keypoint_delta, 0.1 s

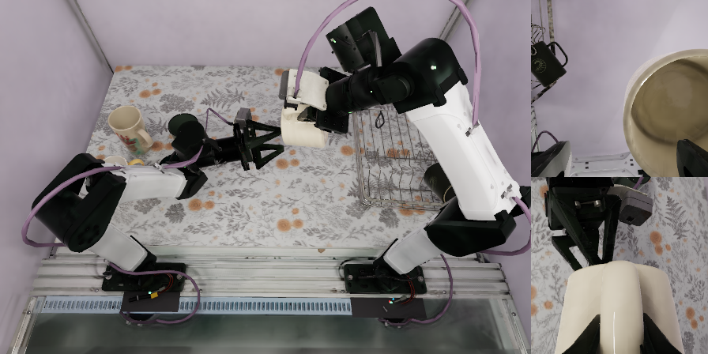R 79 471 414, -50 78 38, 10 -38 92, 16. L 33 586 432, 98 -13 15, -13 -99 3, 61. Camera 846, 1 87 50, 100 -1 0

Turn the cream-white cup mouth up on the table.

R502496499498489519495500489 L536491505498499510497509513
